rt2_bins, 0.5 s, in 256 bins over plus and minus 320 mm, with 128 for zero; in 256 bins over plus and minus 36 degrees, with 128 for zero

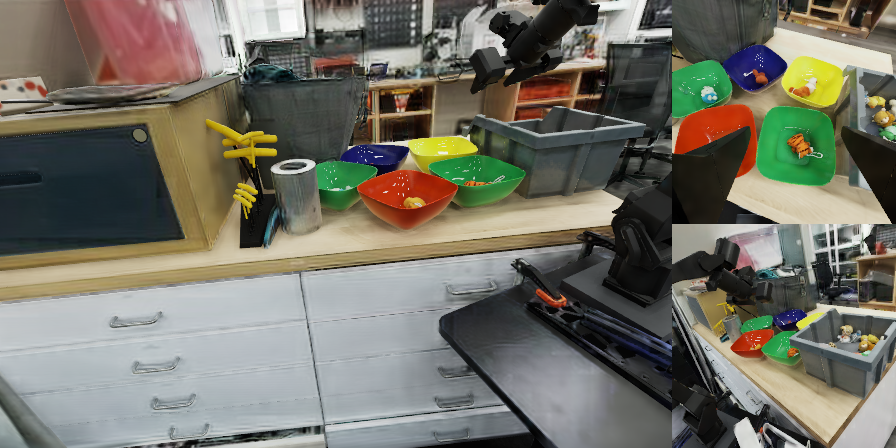R 361 -21 290, 74 -4 -68, -1 -100 4, 86. Camera -187 571 393, 82 -32 -48, -40 -91 -8

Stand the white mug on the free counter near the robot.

0 133 78 110 123 202 114 1
